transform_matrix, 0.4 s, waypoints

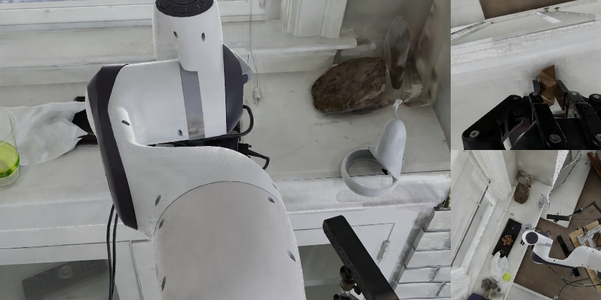R 452 519 21, 11 5 -99, -51 86 -1, 21. Camera -9 117 748, 52 40 -75, 61 -79 1
matrix: -0.851 -0.513 0.107 0.452 -0.511 0.858 0.050 0.519 -0.118 -0.012 -0.993 0.021; gripper: 0.021

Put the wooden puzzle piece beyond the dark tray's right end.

matrix: -0.837 -0.534 0.120 0.454 -0.529 0.845 0.075 0.521 -0.141 -0.001 -0.990 0.016; gripper: 0.000
